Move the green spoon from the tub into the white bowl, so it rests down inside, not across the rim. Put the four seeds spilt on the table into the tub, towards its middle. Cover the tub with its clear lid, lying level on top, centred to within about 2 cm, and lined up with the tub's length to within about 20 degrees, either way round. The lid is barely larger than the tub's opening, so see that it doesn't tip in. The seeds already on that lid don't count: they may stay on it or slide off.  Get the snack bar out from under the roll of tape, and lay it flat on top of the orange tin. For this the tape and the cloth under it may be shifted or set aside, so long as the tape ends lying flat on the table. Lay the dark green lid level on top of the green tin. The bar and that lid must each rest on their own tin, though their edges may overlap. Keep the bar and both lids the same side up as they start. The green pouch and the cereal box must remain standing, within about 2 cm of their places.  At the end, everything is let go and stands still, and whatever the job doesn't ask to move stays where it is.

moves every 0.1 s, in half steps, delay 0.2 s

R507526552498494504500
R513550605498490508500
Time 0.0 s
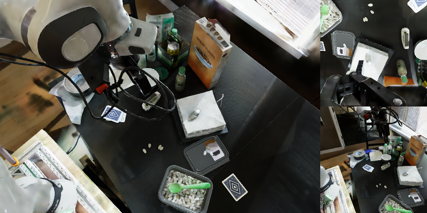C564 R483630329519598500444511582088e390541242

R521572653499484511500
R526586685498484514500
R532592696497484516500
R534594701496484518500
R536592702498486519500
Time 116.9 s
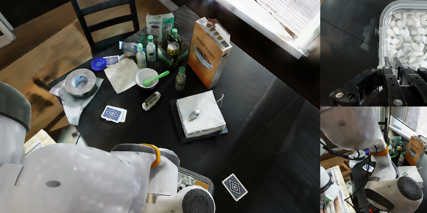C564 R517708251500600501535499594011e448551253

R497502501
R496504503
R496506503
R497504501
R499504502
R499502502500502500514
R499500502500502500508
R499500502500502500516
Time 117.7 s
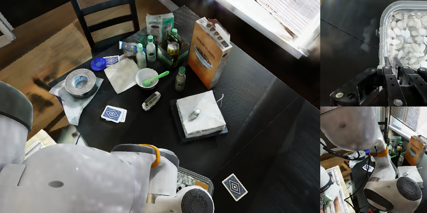C564 R517708250500600501535499594011e448552253

R499502502500500500506
R499500502500500500506
hold
R499478502
R499456502
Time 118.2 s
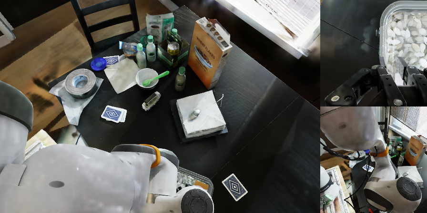C564 R517709250500600501535499594026e448551253

R499418502500500500525
R496384503500500500525
R493362501499500502540
R487354500499500502537
R483376499497500501539
R481400498497500501529
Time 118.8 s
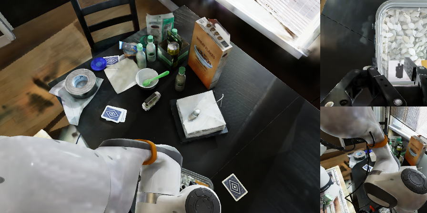C564 R519696251501600502535498594053e439547253

R478440494496502503520
R478468494496502505511
R481486493496502505500
R486492493496500505500
R487492494496500505500
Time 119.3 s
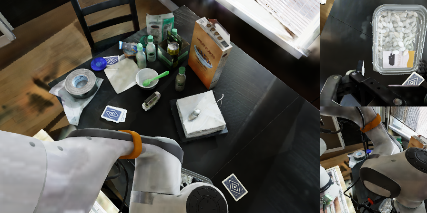C564 R519682252502600503535497594088e427542253

R489490495494500504500
R491490496
R495490497
R498492499
R498496499
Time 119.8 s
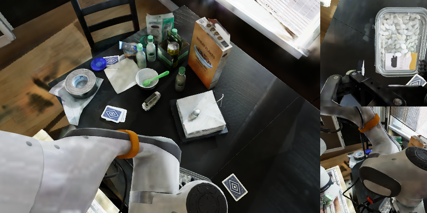C564 R517682251500600501535499594088e426542253

hold
hold
hold
hold
hold
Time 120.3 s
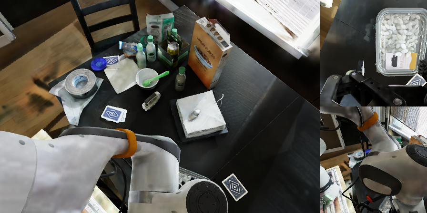C564 R517681251500600500535500594088e425542253

hold
hold
hold
hold
hold
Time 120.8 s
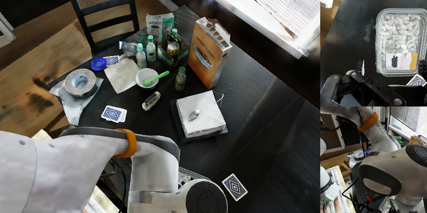C564 R517681251500600500535500594088e425542253

hold
hold
hold
hold
hold
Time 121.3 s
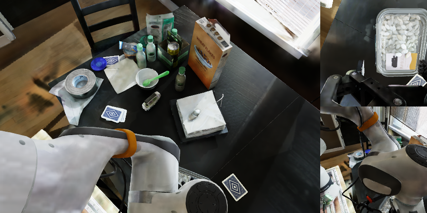C564 R517681251500600500535500594088e425542253

done
